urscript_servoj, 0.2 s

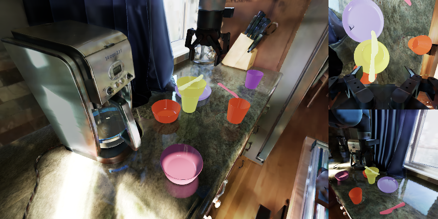R joints -194 -89 97 -98 -90 71, 517 12 229, 0 0 -100, -100 -10 0, 85. Camera 251 516 429, 54 -59 -60, -74 -67 -1
servoj([-3.3796, -1.5475, 1.6884, -1.7177, -1.5720, 1.2333])
rq_move(0)

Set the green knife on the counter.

servoj([-3.3450, -1.4642, 1.6699, -1.7758, -1.5671, 1.3927])
